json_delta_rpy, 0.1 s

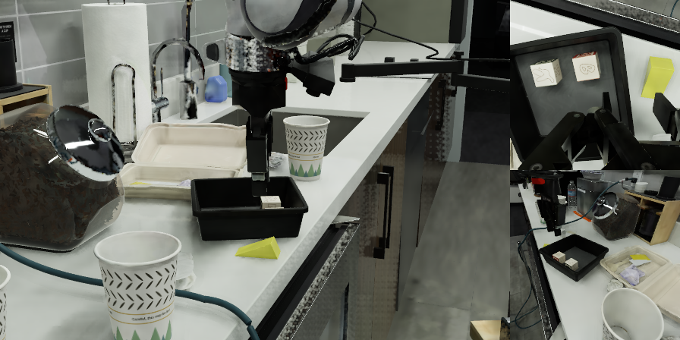R 332 414 95, 9 -2 -100, -99 11 -9, 47. Camera -614 445 385, 96 -2 -28, -2 -100 0

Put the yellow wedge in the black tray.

{"arm": {"position": {"x": -8.5, "y": 0.5, "z": -0.4}, "rotation": {"roll": -0.3, "pitch": -0.4, "yaw": -0.8}}}
